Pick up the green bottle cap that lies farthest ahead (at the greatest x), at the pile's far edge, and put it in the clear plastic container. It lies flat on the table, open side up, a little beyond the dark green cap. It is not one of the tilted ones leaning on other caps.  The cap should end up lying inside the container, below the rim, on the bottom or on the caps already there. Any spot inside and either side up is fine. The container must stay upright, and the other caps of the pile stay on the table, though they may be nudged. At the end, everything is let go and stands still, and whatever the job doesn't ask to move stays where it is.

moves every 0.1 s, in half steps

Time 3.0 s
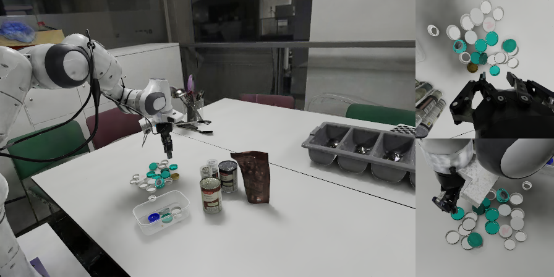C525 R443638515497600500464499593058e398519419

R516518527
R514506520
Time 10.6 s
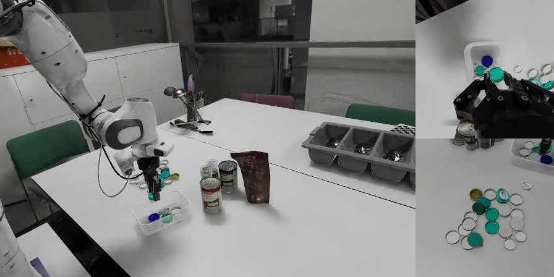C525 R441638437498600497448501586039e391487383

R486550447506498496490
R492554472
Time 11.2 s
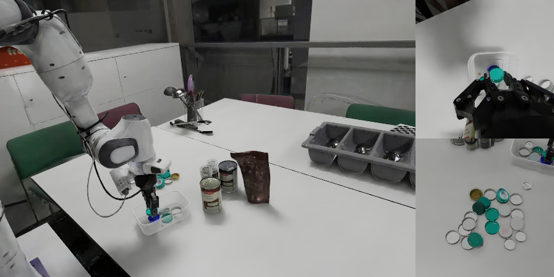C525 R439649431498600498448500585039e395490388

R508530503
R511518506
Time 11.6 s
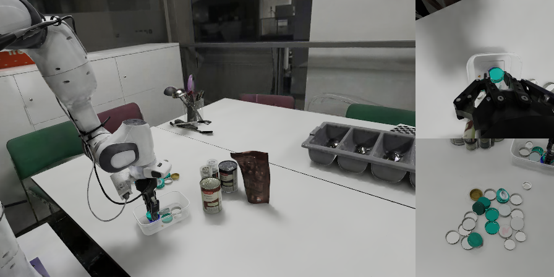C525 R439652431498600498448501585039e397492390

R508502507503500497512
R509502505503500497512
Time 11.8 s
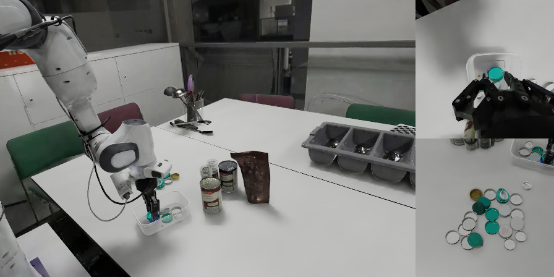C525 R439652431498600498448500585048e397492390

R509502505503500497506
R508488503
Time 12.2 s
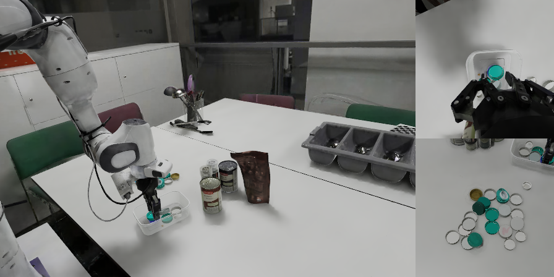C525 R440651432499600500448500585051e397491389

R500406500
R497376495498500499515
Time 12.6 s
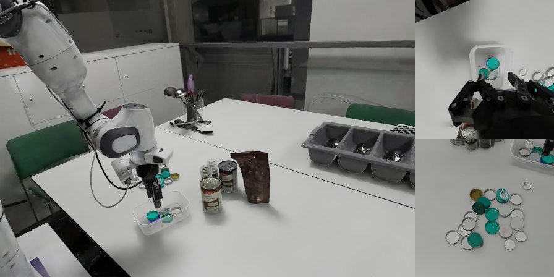C525 R442638434499600501447499585065e390486380

R484394484498502499524
R481434481496502499522
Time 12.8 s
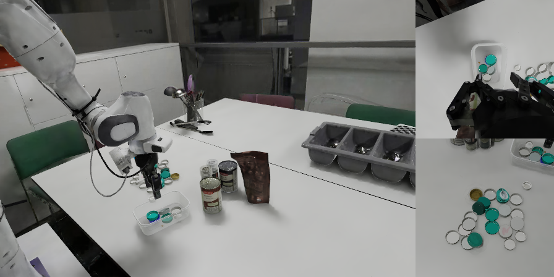C525 R442630435499600501447498585079e386483375

R480466478496502501514
R480486477
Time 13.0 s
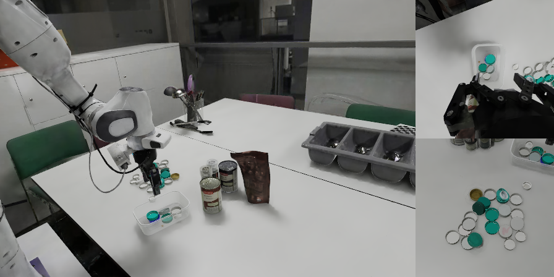C525 R442627434499600502447498585088e384482373

R482494477
R484494480
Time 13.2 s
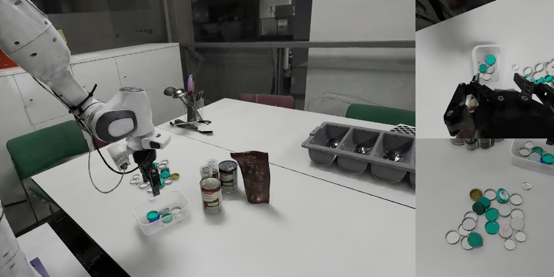C525 R442628434499600501447498585088e384482372

R485494482
R488492485
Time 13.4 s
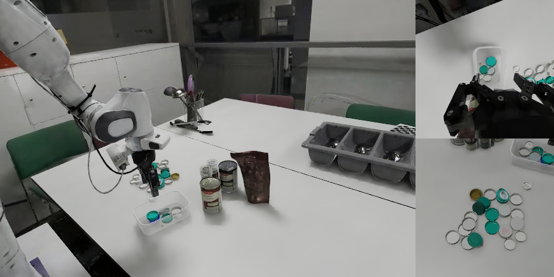C525 R441628433499600500447499585088e384482372

R491492490
R496492494
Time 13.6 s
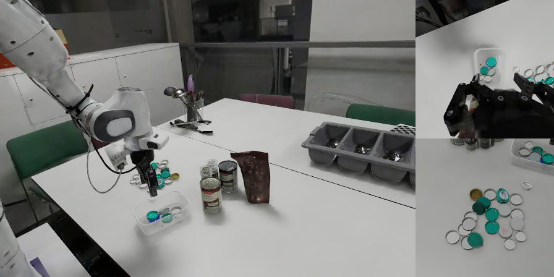C525 R440627432499600499447500585088e383482371

R499494497
hold
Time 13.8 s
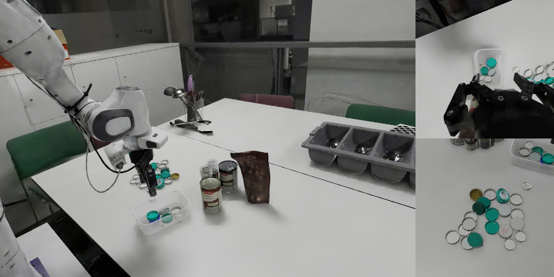C525 R440626432499600499448500585088e383482370

hold
R502504501
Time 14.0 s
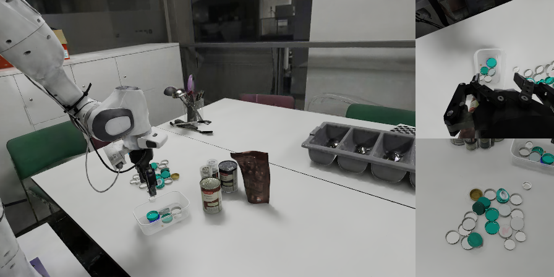C525 R440626432499600500448500585088e383481370

R502504501
R502504501
R502504501
R502504501
R502504501
R502504501
R502504501
R502504501
R502504501
R501502503
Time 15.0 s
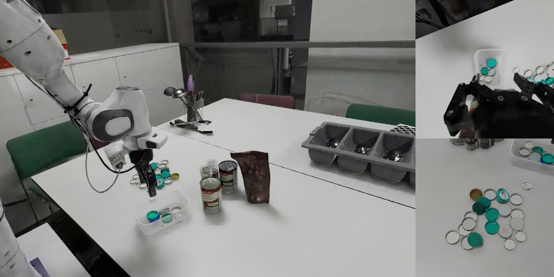C525 R439627431499600499448500585088e383482370

R503502503
R503500503
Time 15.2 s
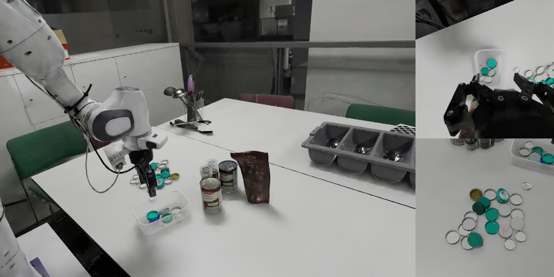C525 R439627431499600499448500585088e383482370

R503500503
R503500503
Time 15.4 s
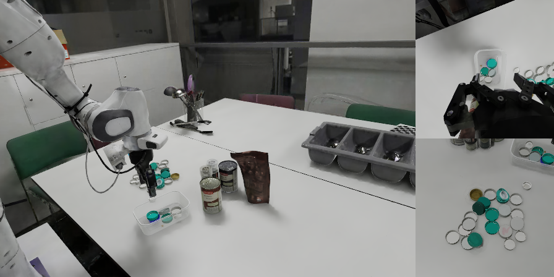C525 R439627431499600499448500585088e383482370

R503500503
R503500503
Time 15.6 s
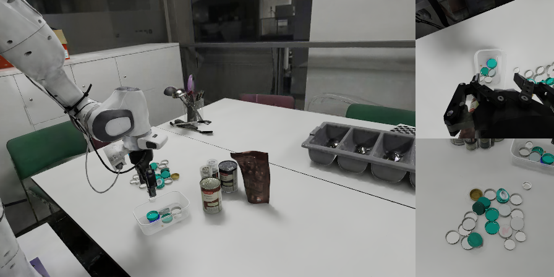C525 R439627431499600499448500585088e383482370

done
